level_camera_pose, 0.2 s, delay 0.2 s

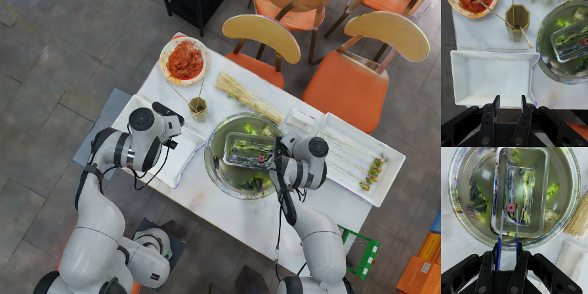R 275 1375 147, -11 99 1, 6 -1 100, 41. L -220 1197 191, -1 100 0, 86 0 -52, 45. Camera 1475, 0 99 14, 100 0 0
R569844287489599501506499600041 L445799298499600500586500448045

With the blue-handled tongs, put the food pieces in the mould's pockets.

R569845287489599501506499600040
